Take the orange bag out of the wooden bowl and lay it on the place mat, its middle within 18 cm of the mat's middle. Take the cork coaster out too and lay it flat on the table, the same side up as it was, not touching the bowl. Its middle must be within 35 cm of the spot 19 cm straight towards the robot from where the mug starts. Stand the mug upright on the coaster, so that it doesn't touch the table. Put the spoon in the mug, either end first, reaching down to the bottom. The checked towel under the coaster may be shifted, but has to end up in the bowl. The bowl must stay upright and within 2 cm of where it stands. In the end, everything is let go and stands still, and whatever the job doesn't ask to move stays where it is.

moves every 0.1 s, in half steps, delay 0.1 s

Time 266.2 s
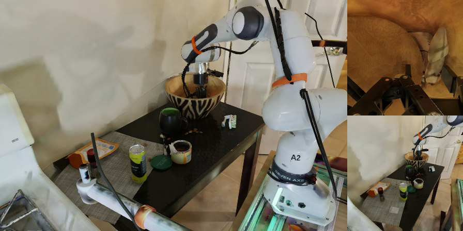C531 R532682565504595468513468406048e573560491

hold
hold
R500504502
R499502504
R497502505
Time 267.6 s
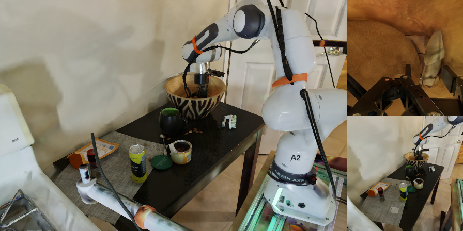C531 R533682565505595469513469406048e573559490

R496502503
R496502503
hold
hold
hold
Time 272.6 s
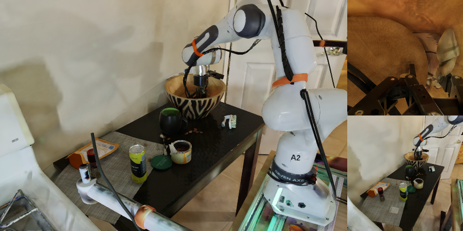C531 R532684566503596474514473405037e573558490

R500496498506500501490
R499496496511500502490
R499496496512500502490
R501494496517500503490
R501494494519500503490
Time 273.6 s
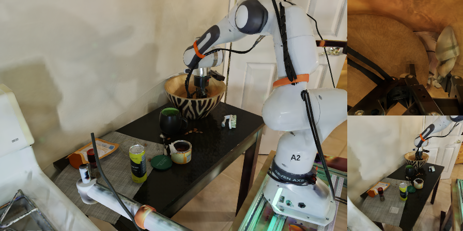C531 R532684566501598482515482403037e574554487

R505492495514502498490
R505492495510502498490
R506492497510500496490
R506492497508500497490
R506492497508500497490
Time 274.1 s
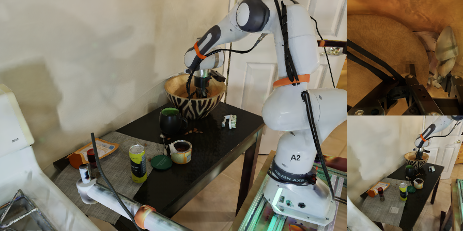C531 R532684565500599486515486402037e574552485

R506492499
R506494499
R504494501
R503496504
R501498504
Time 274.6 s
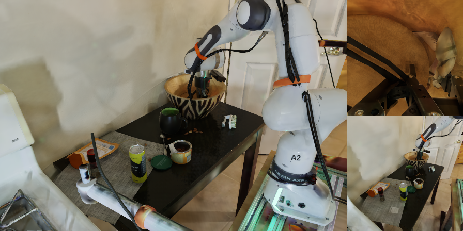C531 R532684565501599489514489402037e574550484

hold
hold
hold
hold
hold
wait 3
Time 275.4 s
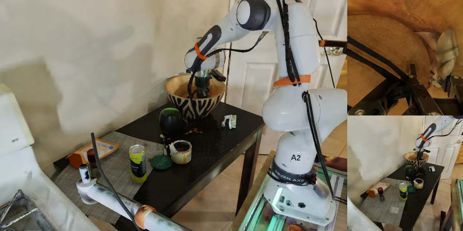C531 R532683565501599489514489402036e574550484

hold
hold
hold
hold
R498504502502500500490
R499506504506500501490
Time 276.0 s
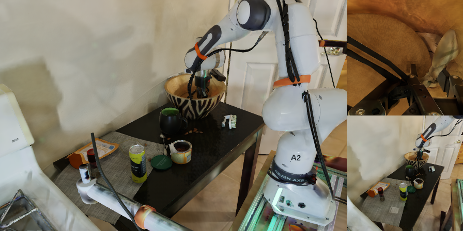C531 R532683565501599489514489402034e574550483

R499508506511500502490
R497510509514500502490
R497510509517500503490
R497510509517500503490
R499512508517500503490
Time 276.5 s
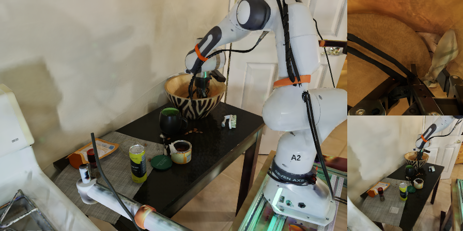C531 R532684567501600494515494401034e574549483

R499514508519502503490
R499514508515502504490
R501514504512502502490
R500512502509500503490
R500512502506500501490
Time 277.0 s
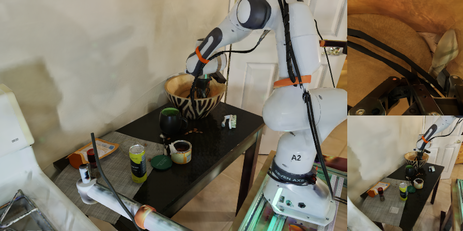C531 R532684568500600500515500401034e574548482

R500512502
R500512502
R500512502
R500512502
R505506505506500499490
R509500507508500497490
R512496510512500496490
R514494512513500494490
R515494516515500493490
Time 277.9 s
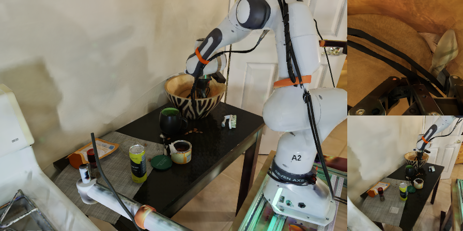C531 R532684568502600502515502401034e573548482

R515496516517500493490
R513496516519502495490
R512496514519502495490
R512496512519502495490
R512494510519500495490
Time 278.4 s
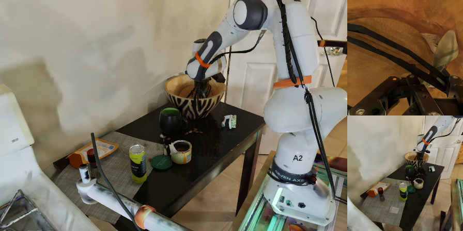C531 R534683572507599511516510402034e571548480

R512494510519500495490
R512494510519500495490
R514494512519500495490
R514494512519500495490
R513494508516502497490
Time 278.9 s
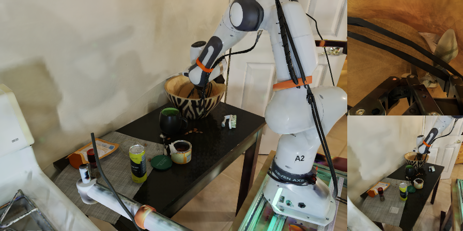C531 R535683574512597521517519403034e567547479

R511494504510502500490
R509494503506502501490
R509494503
R508494501
R508494501
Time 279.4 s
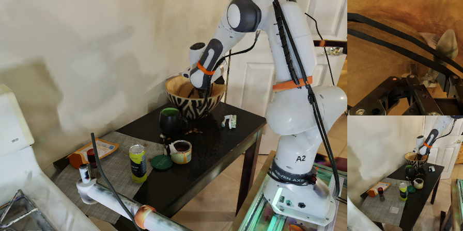C531 R535683575514596525517523404033e566547478

R506494501
R506494499
R504494497
R502496498
R500496498
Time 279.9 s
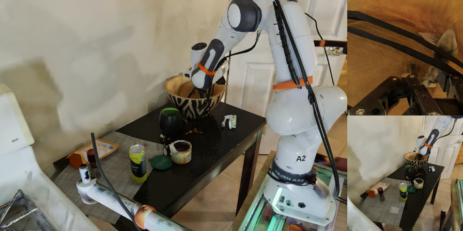C531 R536682576513596526516524404033e566547477

hold
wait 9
R497500505502502500490
R498498512508504497490
R499496518512508496490
R500496524513508496490
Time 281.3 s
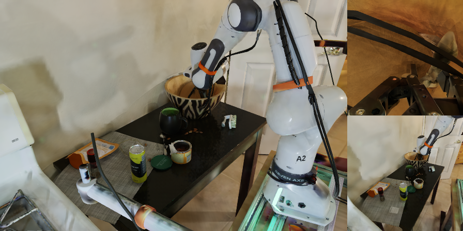C531 R537682576514595527516525404033e565546477

R501496528515510495490
R501498530515510495490
R503500532517510495490
R503504530517508495490
R501508528517508495490
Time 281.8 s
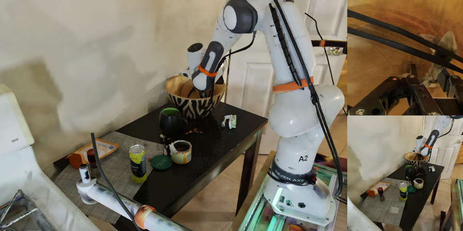C531 R537680577519592533511532406033e561546475

R500510526517508495490
R502512526515508495490
R502510526515508495490
R504510526517508495490
R504510526517508495490
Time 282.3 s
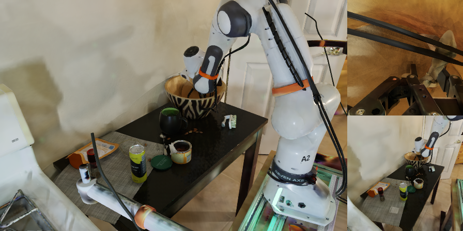C531 R538679579525588540507539408033e557547473

R504510526517508495490
R504510524515510493490
R504508524515510493490
R504508524515510493490
R504508524513506494490
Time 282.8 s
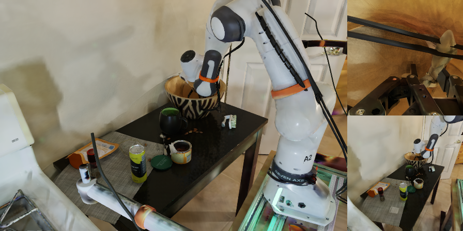C531 R538679580530584545503547412033e551549470

R502508524509504494490
R502506524505502495490
R502506524
R502506524
R501506520
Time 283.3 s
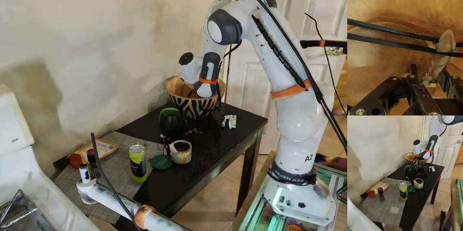C531 R539680580532582547502549413033e549550470

R501506516
R500506510
R499506504
R500504498
R499504494
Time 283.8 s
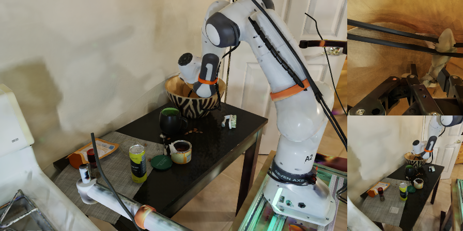C531 R539680583533581549502551414033e548552471

R499504494
R499504492
R499504494
R499504494
R499504494
R499504494
R499504494
R499504494
R499504494
R499504494500500500514
R501504496500500500510
R501504494500500500518
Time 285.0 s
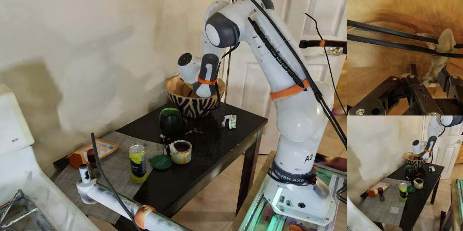C531 R539680583534581548502551414038e548552471

R501500496500500500510
R499492496500500500509
R497484496
R495472493
R492464489
